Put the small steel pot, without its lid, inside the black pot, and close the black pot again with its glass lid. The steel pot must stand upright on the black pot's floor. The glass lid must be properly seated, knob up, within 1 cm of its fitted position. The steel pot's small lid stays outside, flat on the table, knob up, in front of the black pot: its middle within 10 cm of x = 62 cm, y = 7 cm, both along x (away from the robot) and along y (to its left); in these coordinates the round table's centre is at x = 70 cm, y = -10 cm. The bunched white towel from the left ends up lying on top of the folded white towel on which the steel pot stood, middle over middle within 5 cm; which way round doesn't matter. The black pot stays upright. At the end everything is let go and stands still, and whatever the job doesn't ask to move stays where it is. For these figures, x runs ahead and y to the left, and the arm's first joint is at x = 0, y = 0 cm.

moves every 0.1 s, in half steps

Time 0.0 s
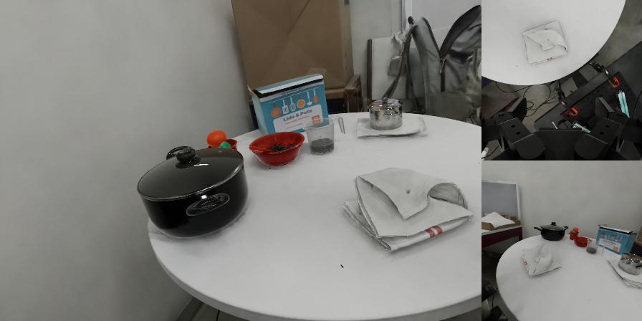C523 R573487341502600498600498497085

R502506512
R505512526
R510524556
R515534575
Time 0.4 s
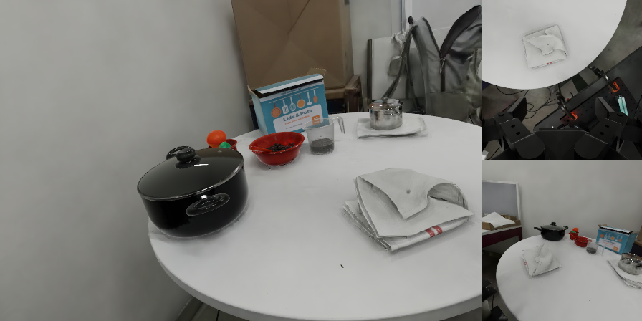C523 R574490348502600499600498497085

R521548607
R523556625
R526562641
R527564643
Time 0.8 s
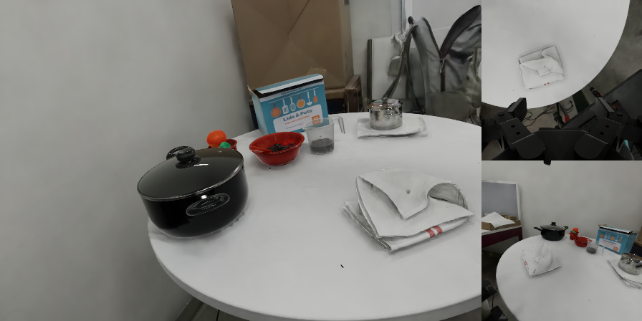C523 R578499370502600499600498497085

R530564644
R530564644
R530562644501500502500
R527564643
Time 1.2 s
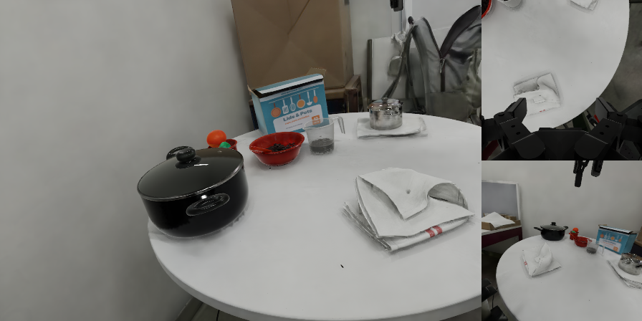C523 R583510397501600499600499497085

R527564643
R527566643
R529564642
R529566642
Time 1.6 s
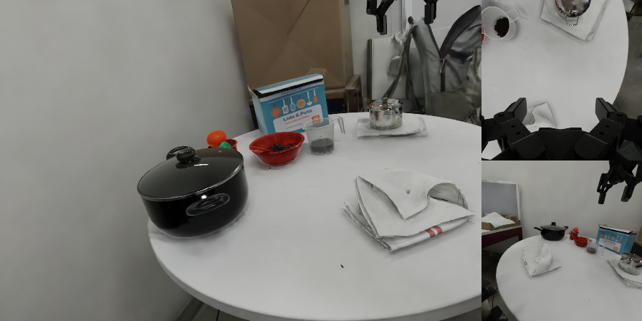C523 R587521423501600499600499497085

R529566642
R529570642501500502500
R528574638
R527578637
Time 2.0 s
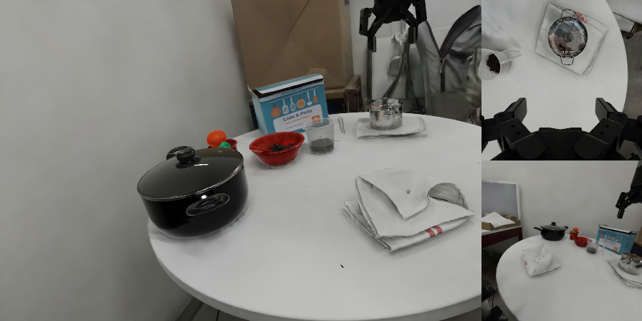C523 R592533449500600500600500498085

R524582621
R522586609
R517582576
R513576559
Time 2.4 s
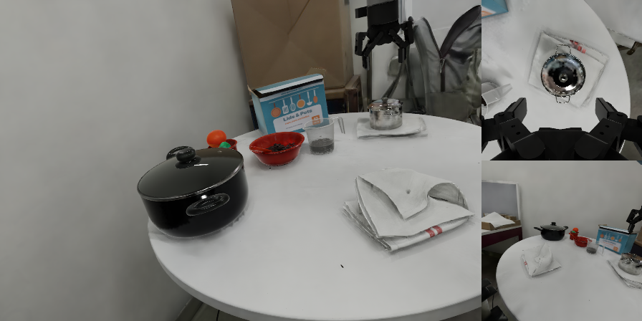C523 R595547468500600500600500498085

R508558531
R508544523
R504524507
R505514503
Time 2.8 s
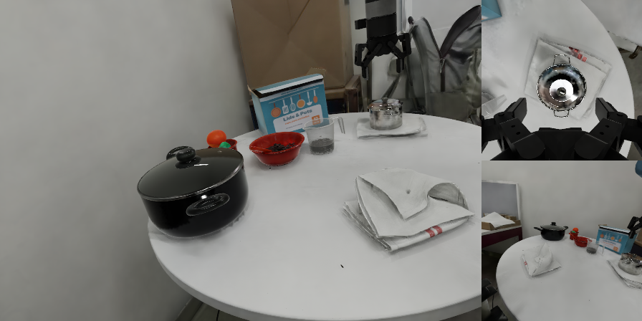C523 R596554472500600500600500498085

R504508499
R503506497
R501506497
R501504497
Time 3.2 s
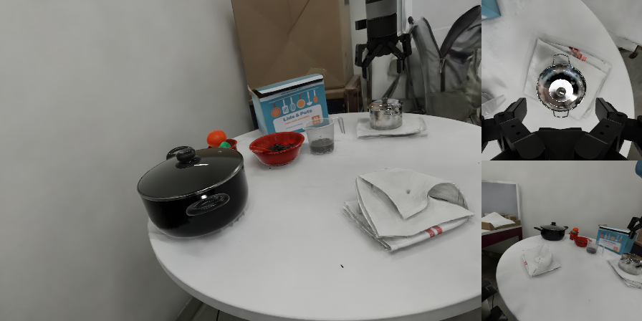C523 R596554471500600500600500497085

hold
hold
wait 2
R499512496500500500463
R500522494500500500463
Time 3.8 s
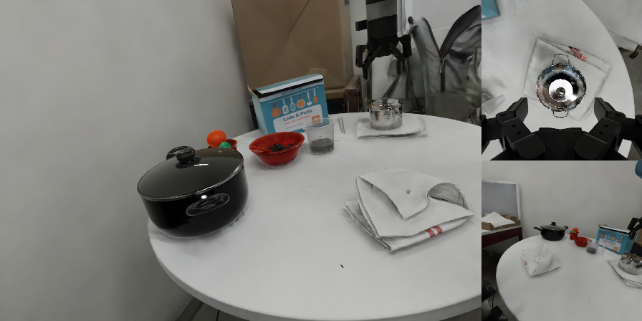C523 R596555471500600500600500497074

R499544492500500500466
R499556490500500500482
R497558492
R498550494
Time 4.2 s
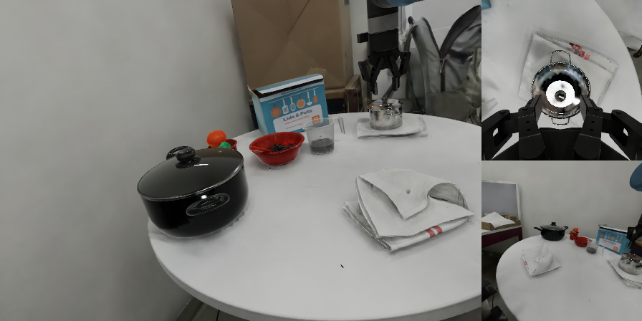C523 R596564470500600500600500497048

R499538498
R499530498
R497516499
R497508499
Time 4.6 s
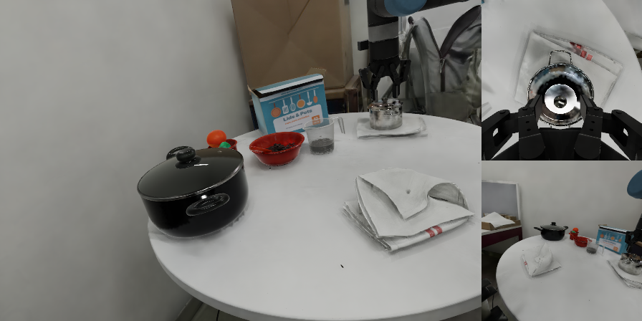C523 R596568470500600500600500497048

hold
hold
R497500499500500500460
R497500499500500500460
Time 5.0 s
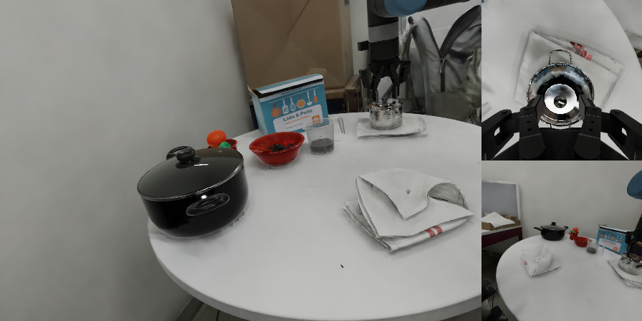C523 R596569470500600500600500497037

R498500501500500500460
R498498501500500500470
R498498501500500500484
R500498500500500500484
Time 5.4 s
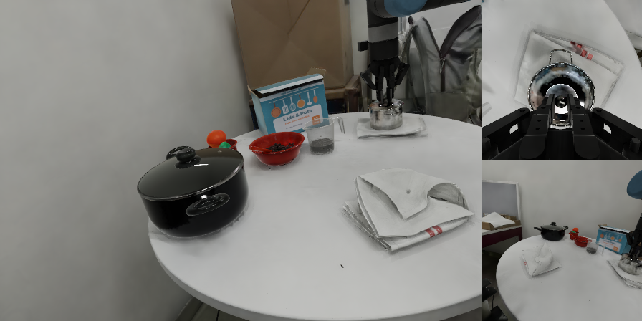C523 R596569470500600500600500497016

R500498500500500500484
R500486500
R500472500
R500442500
R499418503
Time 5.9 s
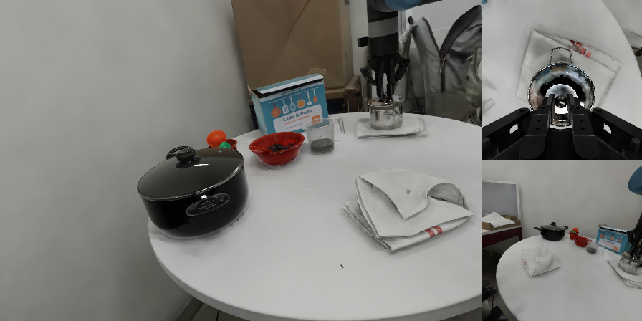C523 R596564469500600499600500497016

R489408493
R478416484
R452436457
R433452440
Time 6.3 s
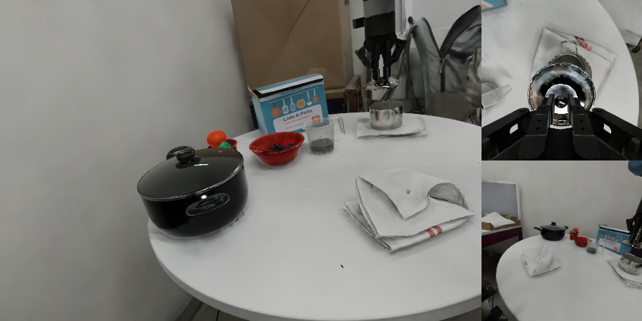C523 R590552464500600499600500497016

R409476412
R398488404
R388500394
R388502394
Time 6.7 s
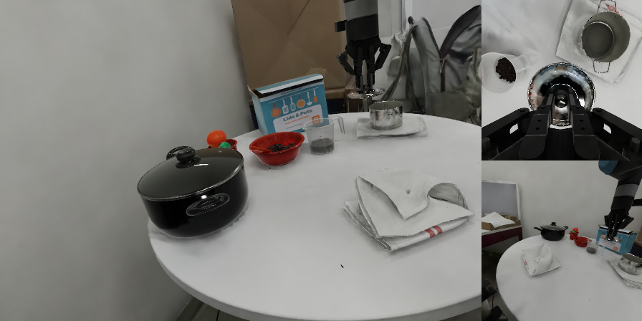C523 R572551446500600499600500497016

R388504394
R388504394
R388502394
R388504392
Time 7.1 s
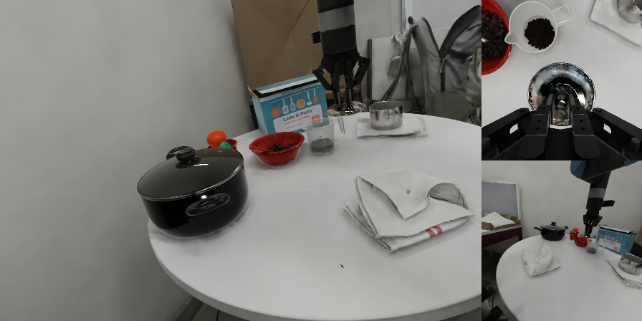C523 R552553426501600499600499497016

R388504392
R388504394
R390504393
R390506393
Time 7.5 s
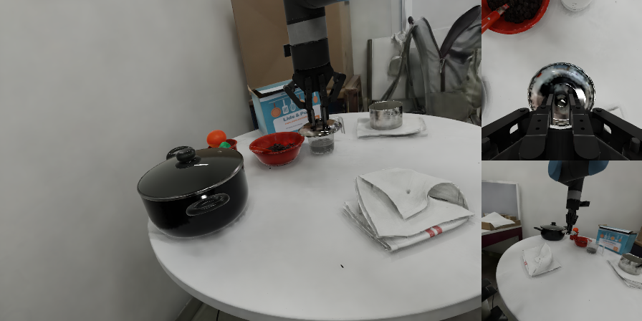C523 R531555407501600499600499497016

R400520403
R410532414
R432556436
R450574451
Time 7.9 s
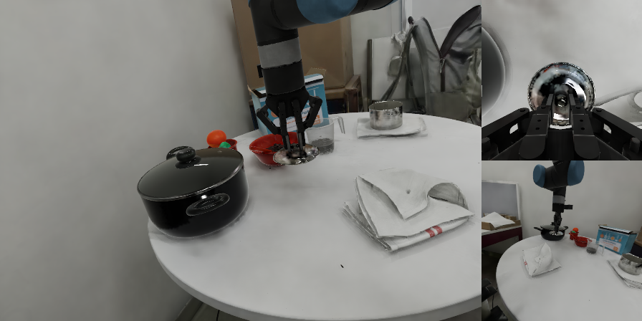C523 R516562392500600500600500497016

R475584475
R487582485
R497562497
R499546498
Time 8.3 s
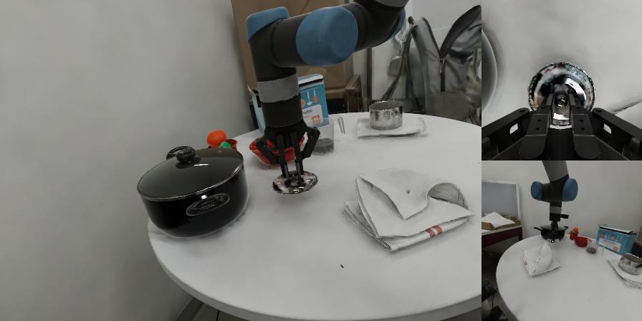C523 R514575390500600500600500497016

R502522499
R501510497
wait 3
R500510500
R501520502
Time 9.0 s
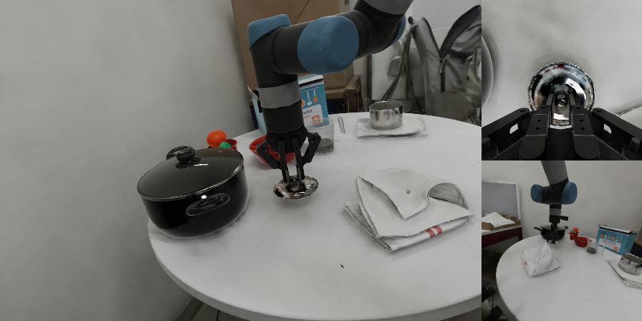C523 R514578390500600500600500497016

R501532502
R500536500
R500534500
R502528499
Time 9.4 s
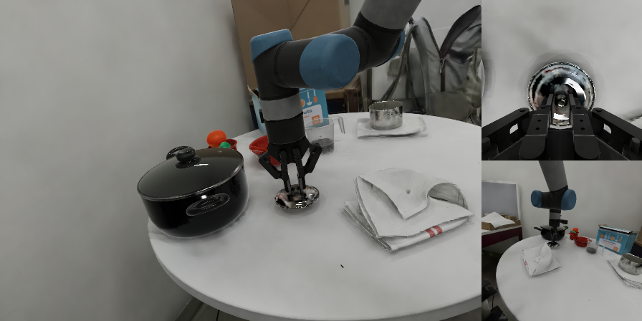C523 R513584390500600500600500497016

R502516499
R500508500
R501504502500500500528
R501504502500500500528
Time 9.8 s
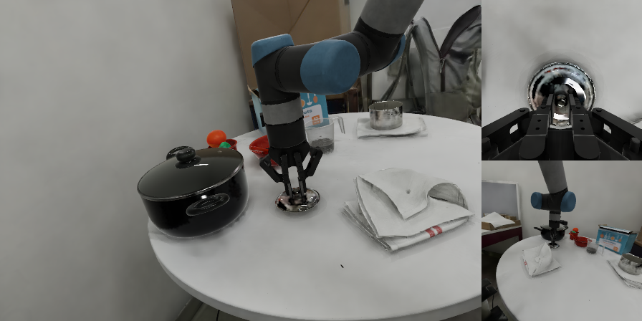C523 R514585389500600500600500497022

R501502502500500500528
R501502502500500500517
R501500502500500500505
hold
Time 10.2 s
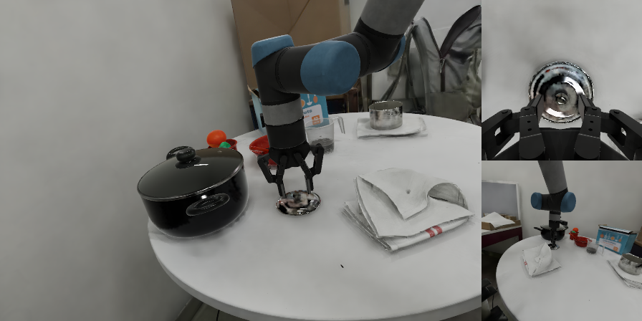C523 R514586389500600500600500497045

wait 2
R501484502
R501470502
R501432502500500500540
R499406503500500500540
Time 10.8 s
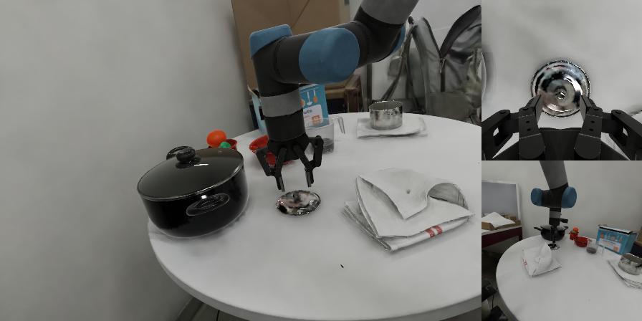C523 R514581389501600499600499497047

R493366504501500502538
R489346504503500501525
R465342508503500501512
R445354512
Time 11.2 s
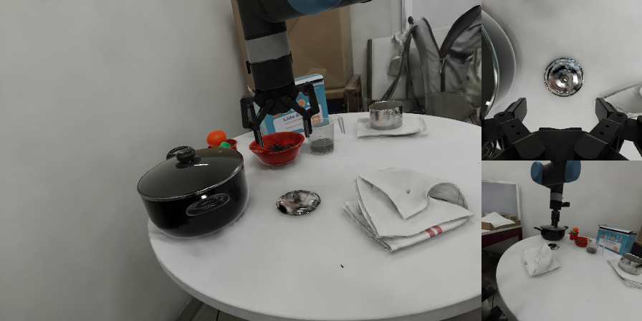C523 R510554390501600499600499497085

R410380520
R389398521
R359426526
R348446526
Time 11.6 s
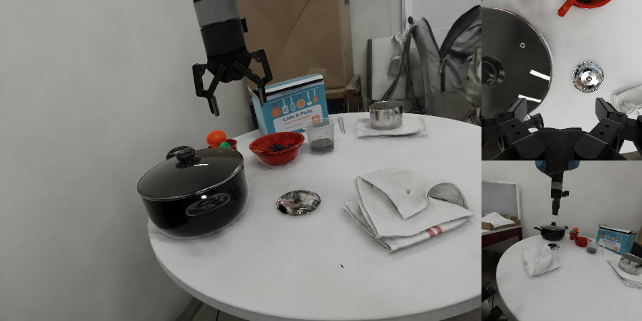C523 R490537395500600500600500497085

R346472526
R356486523
R380506519
R400516517
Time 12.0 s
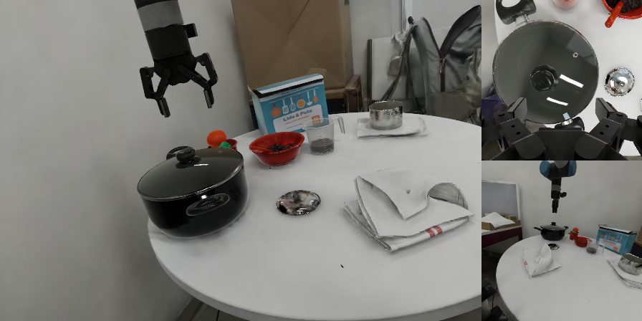C523 R465534400500600500600500497085

R433520508
R453518505
R478510499
R489506498
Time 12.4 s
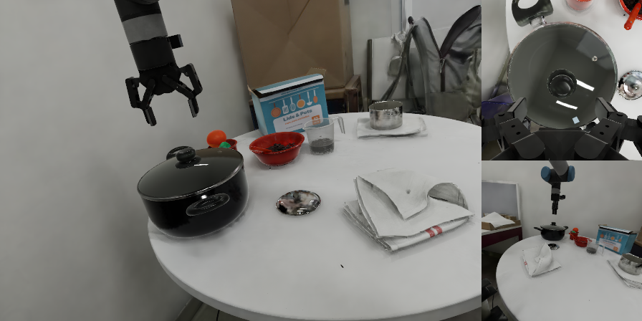C523 R458537402500600500600500497085

R498500494
R498500494
R498500494
hold
hold
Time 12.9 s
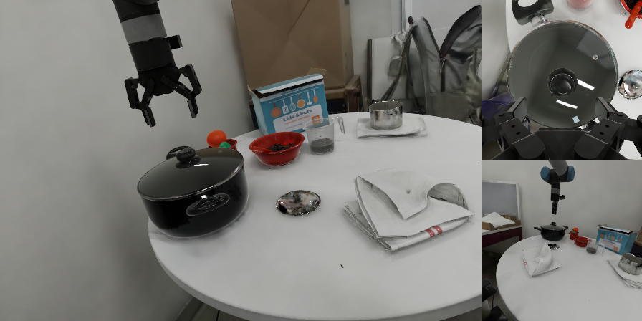C523 R458537401500600500600500497085

hold
hold
R500512500500500500485
R501526502500500500485
R503556503500500500487
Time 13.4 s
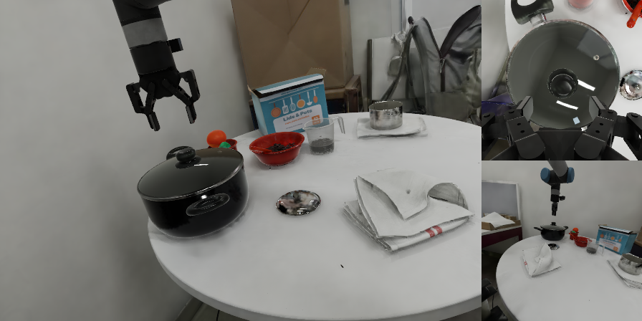C523 R457540401500600500600500497070

R505580503
R507584502
R505574503
R505554503
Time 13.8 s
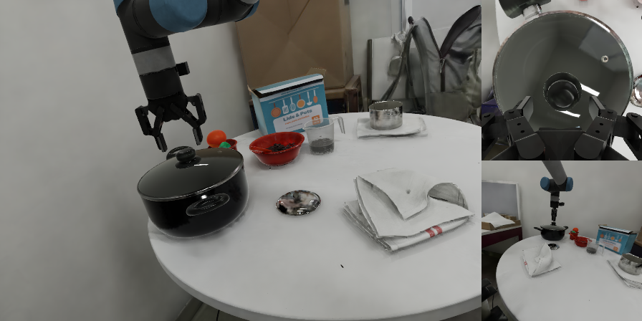C523 R458552401500600500600500498070

R505544503
R505526503
R503516503
R504508505
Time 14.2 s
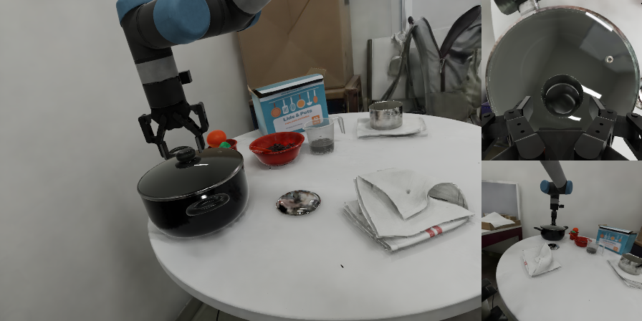C523 R458556401500600500600500498070

R504506505
R503506503500500500460
R503506503500500500460
R503504503500500500460
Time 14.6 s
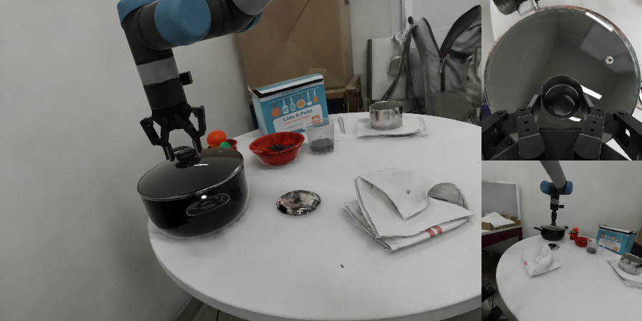C523 R458556401500600500600500498047

R503502503500500500460
R503502501500500500460
R503502501500500500460
R503502501499500498460
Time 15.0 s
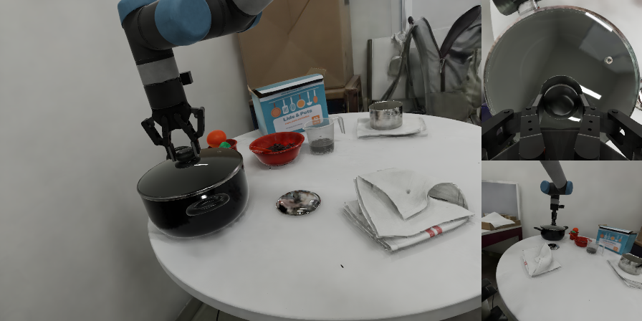C523 R458556401500600500600500498042

hold
R503488501
R502474499
R502442499
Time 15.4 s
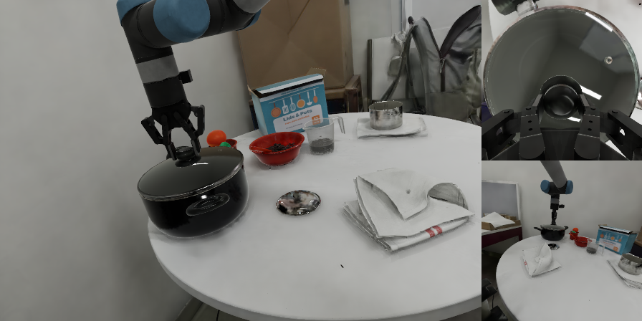C523 R458555401501600499600499498042

R501416502
R514402504
R529406505
R568428507
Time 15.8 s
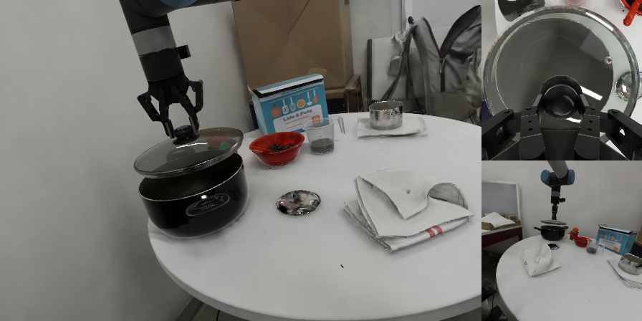C523 R462542401501600499600499498042

R596448508
R633476508
R648488507
R661500507
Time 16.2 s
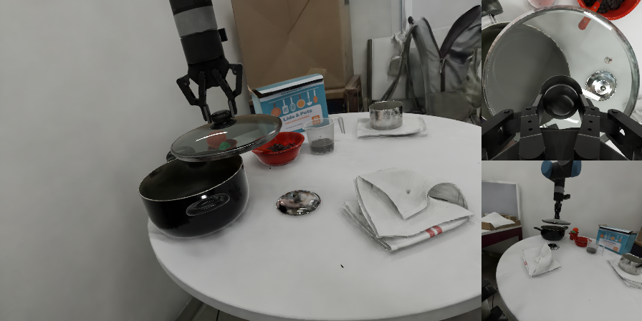C523 R486540402501600499600499498042

R659500508
R659502510
R661502509
R661502509
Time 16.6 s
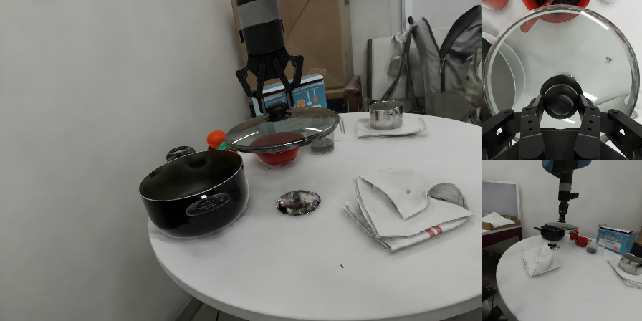C523 R516542403501600499600499498042

R661502507
R659504508
R661504507
R661504509
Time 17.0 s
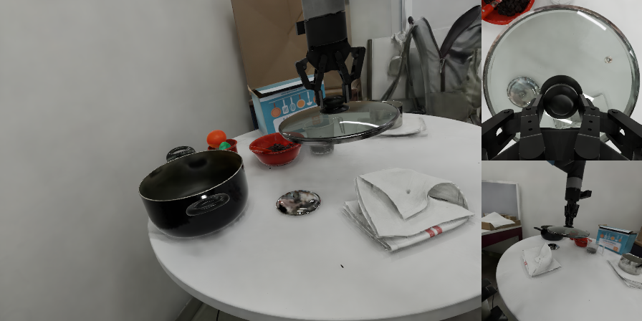C523 R541545403501600499600499498042

R661504509
R661506509
R661508507
R661508507
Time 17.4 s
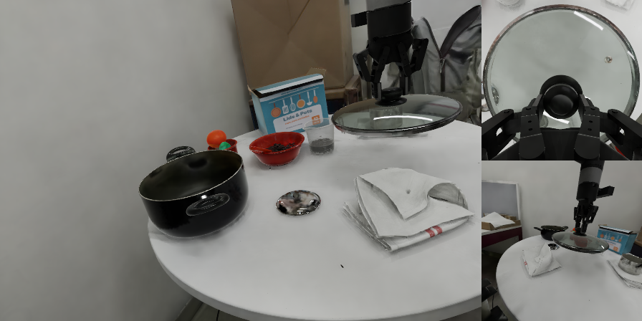C523 R575548404501600499600499498042

R661508509
R646518508
R629530507
R595556506
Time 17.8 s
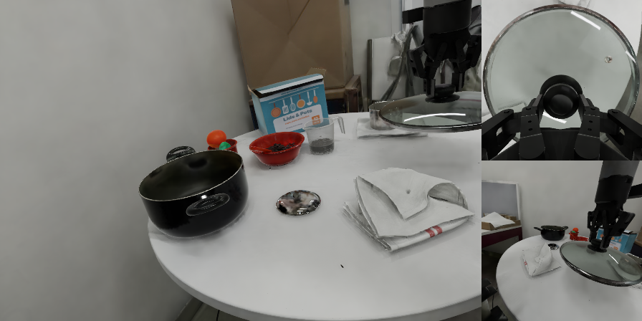C523 R600553405500600500600500498042

R571578505
R537588502
R518586502
R503564501
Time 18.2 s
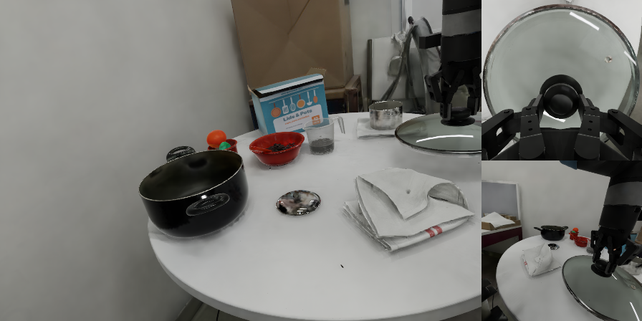C523 R607568406500600500600500498042

R503546501
R501518502
R501508502
hold
